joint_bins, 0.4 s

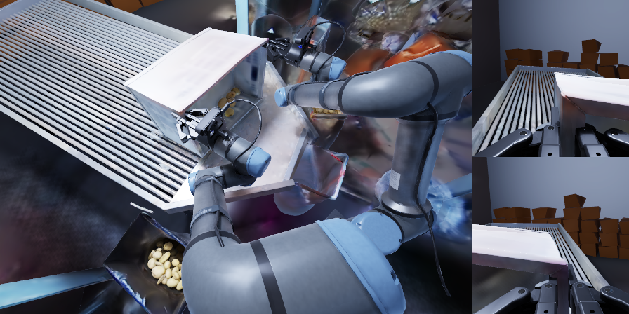R joints -111 -129 -94 43 127 -3, 727 -503 328, 96 26 0, 26 -96 4, 10. L joints -117 -122 -105 46 131 -5, 643 -27 335, 97 24 -1, 24 -97 8, 11. Camera 227 93 800, 34 -30 -89, -66 -75 0

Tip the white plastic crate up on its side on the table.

131 130 123 132 121 134 0 134 130 129 127 116 133 0
